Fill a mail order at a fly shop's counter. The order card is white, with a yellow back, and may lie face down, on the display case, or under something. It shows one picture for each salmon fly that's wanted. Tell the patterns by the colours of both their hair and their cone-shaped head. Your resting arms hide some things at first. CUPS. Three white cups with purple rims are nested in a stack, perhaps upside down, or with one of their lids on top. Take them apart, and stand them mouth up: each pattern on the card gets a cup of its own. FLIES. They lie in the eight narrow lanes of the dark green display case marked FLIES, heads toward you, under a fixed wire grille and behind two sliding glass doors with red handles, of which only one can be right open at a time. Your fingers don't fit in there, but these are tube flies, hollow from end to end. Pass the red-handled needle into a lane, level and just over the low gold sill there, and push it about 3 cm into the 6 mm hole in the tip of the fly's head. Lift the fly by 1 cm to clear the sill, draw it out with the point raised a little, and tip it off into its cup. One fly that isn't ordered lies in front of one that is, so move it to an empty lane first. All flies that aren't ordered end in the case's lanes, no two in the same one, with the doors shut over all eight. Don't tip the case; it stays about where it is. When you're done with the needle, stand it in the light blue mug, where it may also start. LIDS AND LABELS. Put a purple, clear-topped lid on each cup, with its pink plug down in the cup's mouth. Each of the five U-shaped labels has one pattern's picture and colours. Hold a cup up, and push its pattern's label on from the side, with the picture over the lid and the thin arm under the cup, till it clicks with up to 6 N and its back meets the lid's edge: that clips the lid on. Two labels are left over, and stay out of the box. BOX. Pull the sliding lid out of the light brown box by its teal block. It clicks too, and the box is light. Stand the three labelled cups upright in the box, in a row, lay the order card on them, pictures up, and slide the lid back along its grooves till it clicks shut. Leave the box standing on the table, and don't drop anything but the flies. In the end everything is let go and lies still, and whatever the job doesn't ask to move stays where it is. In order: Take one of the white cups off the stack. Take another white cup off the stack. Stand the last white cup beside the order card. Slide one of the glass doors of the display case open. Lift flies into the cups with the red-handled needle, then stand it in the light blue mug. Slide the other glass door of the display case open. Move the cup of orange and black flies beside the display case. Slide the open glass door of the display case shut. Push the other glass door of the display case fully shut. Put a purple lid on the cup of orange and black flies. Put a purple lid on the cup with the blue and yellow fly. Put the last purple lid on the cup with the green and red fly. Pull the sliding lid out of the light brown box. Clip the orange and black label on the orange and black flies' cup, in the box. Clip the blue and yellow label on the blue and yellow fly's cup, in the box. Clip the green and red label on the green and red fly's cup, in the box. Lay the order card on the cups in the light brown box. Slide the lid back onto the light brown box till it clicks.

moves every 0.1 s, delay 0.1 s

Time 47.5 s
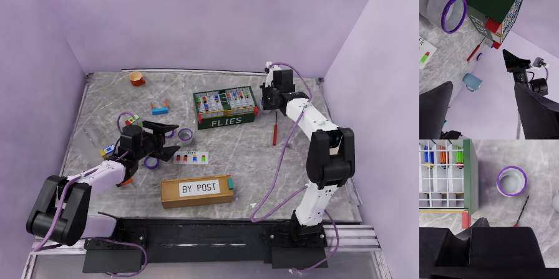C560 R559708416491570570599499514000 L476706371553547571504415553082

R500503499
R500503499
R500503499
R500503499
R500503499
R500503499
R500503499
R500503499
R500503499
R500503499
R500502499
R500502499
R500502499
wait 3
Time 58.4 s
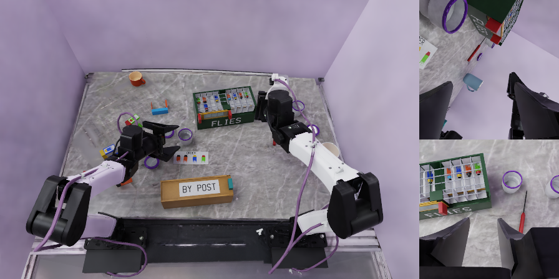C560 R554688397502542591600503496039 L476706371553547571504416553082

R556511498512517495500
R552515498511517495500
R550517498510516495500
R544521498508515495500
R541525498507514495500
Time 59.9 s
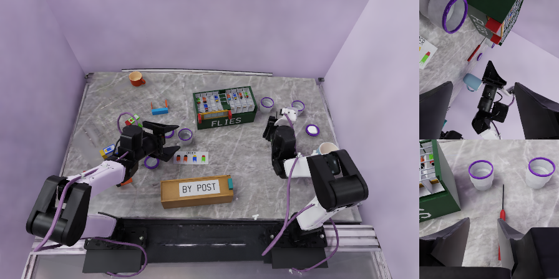C560 R568716396515523596598506484039 L476706371553547571504416553082

R525519496499509496500
R526522494497509495500
R526524492496509495500
R526520492496509495500
R526521492496509495500
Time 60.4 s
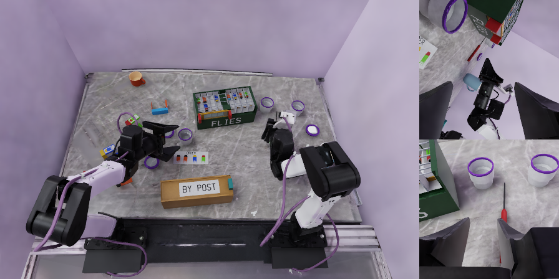C560 R568718397515520597598507484039 L476706371553547571504416553082

R526522492495509495500
R526524492495509495500
R526522491494509495500
R526519491494509495500
R526516491494509495500
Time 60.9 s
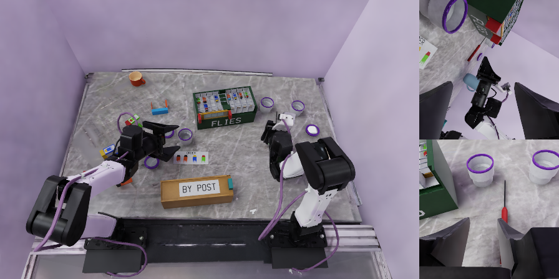C560 R568721398515520597598507484039 L476706371553547571504416553082

R526515491495509495500
R526515491494509495500
R526516491494509495500
R524516492494508495500
R517513493495506496500
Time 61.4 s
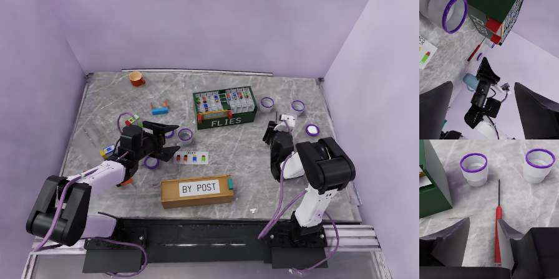C560 R573722397520521596598505479039 L476706371553547571504416553082

R509510495496503497500
R503505498
R500502499
hold
hold
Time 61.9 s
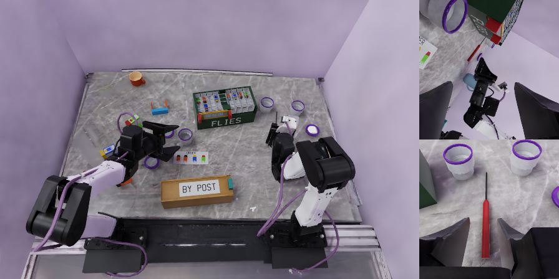C560 R575724395524523594597501476039 L476706371553547571504416553082

hold
R499499501
R499498501
R499498501
R499498501
R499498501
R499498501
R499498501
R499498501
R499498501
R499498501
R498498501
R499498501
R499503501
R499507501
R500514501
R500519501500498501500
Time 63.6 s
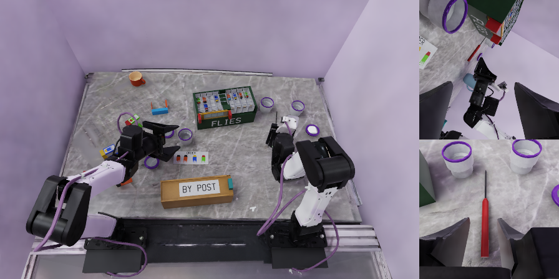C560 R575726395524524594597500475039 L476706371553547570504416553082

R500520501
R500515502
R498510502503499501500
R498506502504499501500
R498504502504499501500
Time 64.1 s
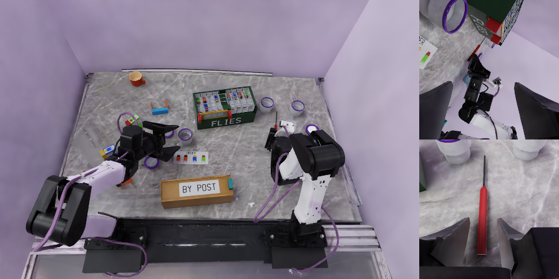C560 R576734395523527594597500477039 L476706371553547570504416553082

R498504502504499500500
R499505501
R499505501
R499504501
R499502501
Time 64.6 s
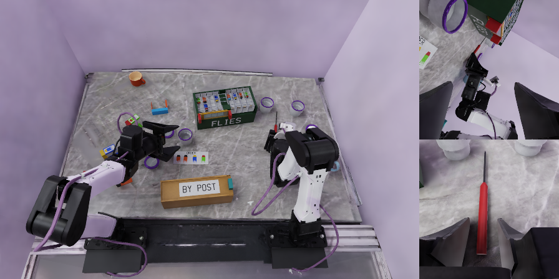C560 R576737395522525594597501477039 L476706371553547570504416553082

hold
hold
hold
R499500501501500500461
R499501501500500500461
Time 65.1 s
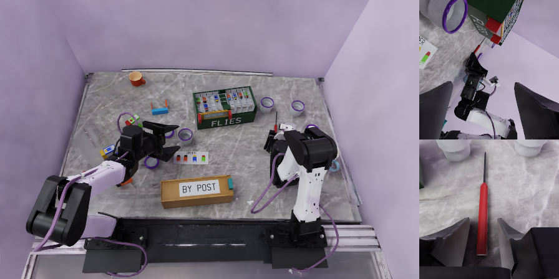C560 R576737395522524595597502477027 L476706371553547570504416553082

R499500501500500500474
R499500500500500500490
R499500501500500500490
R499500501500500500490
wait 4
R500496501
R500492501
R500486500
R500479500
R500470501
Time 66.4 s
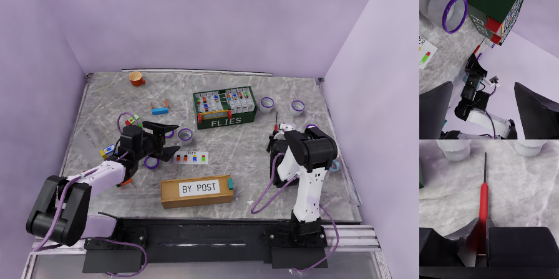C560 R575735396522524594597501477011 L476706371553547570504416553082

R500466500
R500463498
R501462496
R499456495497499499490
R497450494497498499490
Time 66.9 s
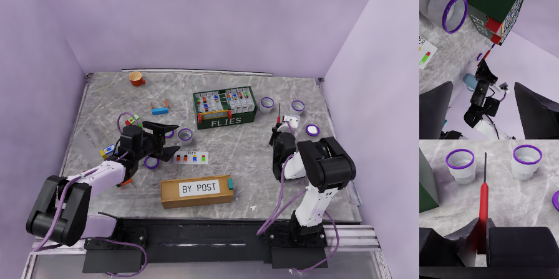C560 R575719396522521595597503477011 L476706371553547570504416553082

R482456481497491499490
R471466467496485499490
R456489452495477498490
R447509442494472497490
R447527439494471497490
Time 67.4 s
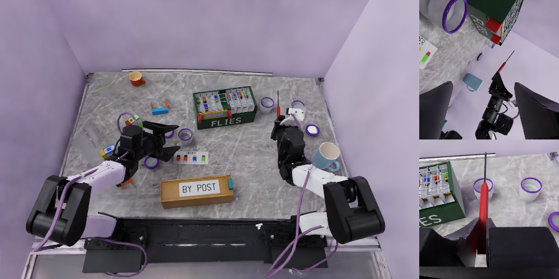C560 R565700386505515599600505494011 L476706371553547570504416553082

R448533441495472497490
R464534459497480498490
R479535476499488498490
R493527495500495499490
R497517503
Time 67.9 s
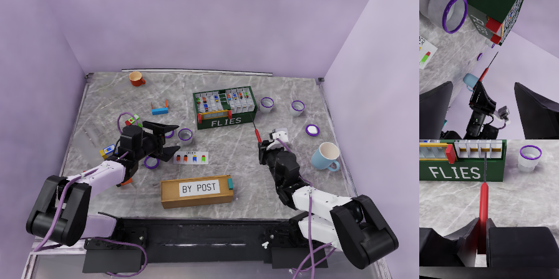C560 R552716371483525595599501517011 L476706371553547570504416553082

R495499510505499502490
R495491514506500503490
R496490511505500502490
R497487509505500502490
R498485507505500502490
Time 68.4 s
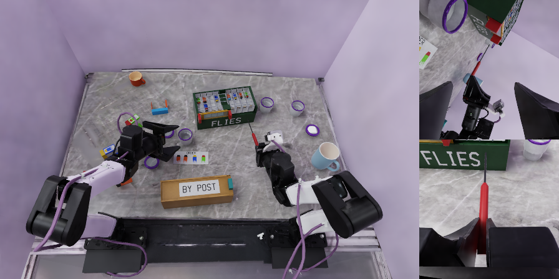C560 R551720373482526595598501518011 L476706371553547570504416553082

R498487505505500502490
R498488505504500502490
R499488505504500502490
R499490504504500501490
R499492503503500501490
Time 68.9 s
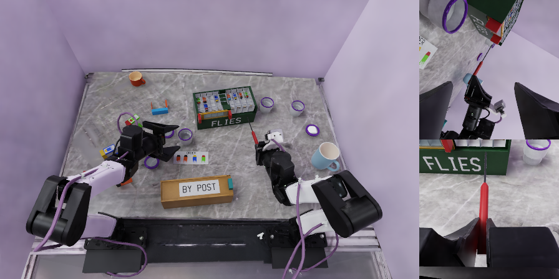C560 R550718374482523596598501518011 L476706371553547570504416553082

R500494502
R500497501
R500498500
hold
hold
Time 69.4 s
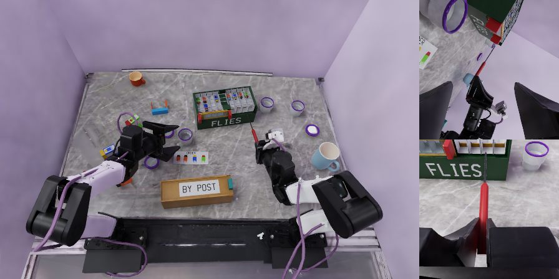C560 R550716375482521596598502518012 L476706371553547570504416553082

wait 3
R500501500
hold
R500501501
hold
hold
R500502501
R500502502
R500502502
R500503502
R500504501
R500505500
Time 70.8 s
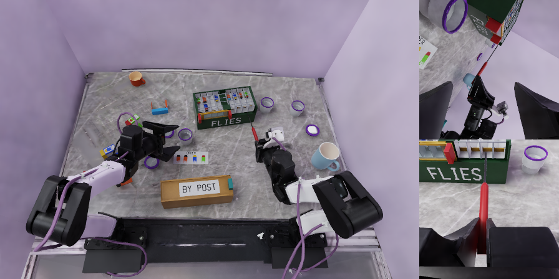C560 R550715376482520596598502518012 L476706371553547570504416553082

R500503500
R500504500
R500504501
R499503501
R499500502
R499498503
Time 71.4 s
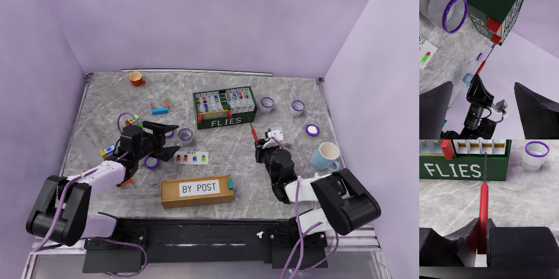C560 R550716376482521596598501518012 L476706371553547570504416553082

R499499502
R499500503
R499499503
R499499505
R499498506500501500490
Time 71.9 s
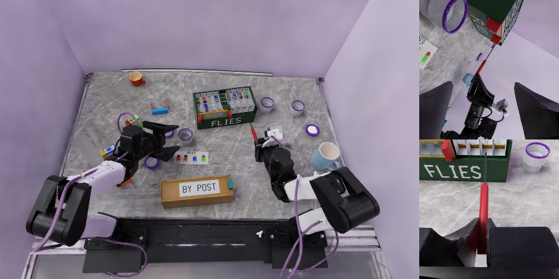C560 R550716378482521596598502518012 L476706371553547570504416553082

R498499506
R498499505
R499500504
R499502504
R499502505
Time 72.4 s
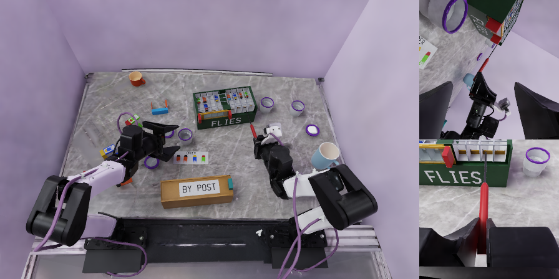C560 R549715380482521596598502518012 L476706371553547570504416553082

R499502505
R499502506
R499502507
R499501508
R499502508500502500490
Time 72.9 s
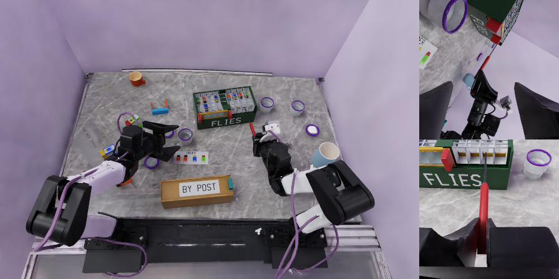C560 R548716383482522596598502518012 L476706371553547570504416553082

R499501508
R499501508
R498498509
R498496510
R498495511
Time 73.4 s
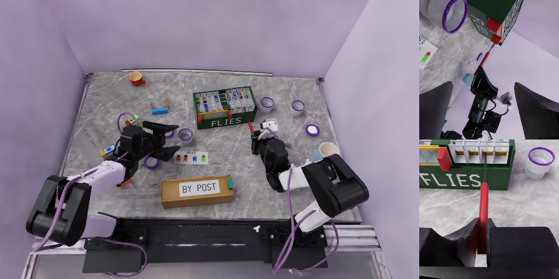C560 R547717385483523596598501517012 L476706371553547570504416553082

R499496511
R499496510
R499496510
R498496510501501501490
R498496510
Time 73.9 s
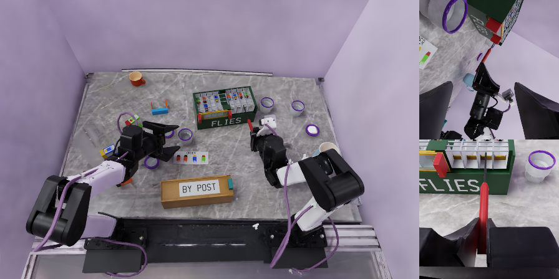C560 R547718389484523596599501516012 L476706371553547570504416553082

R498497509
R499501507
R499503505
R498503505
R498501505500501500490
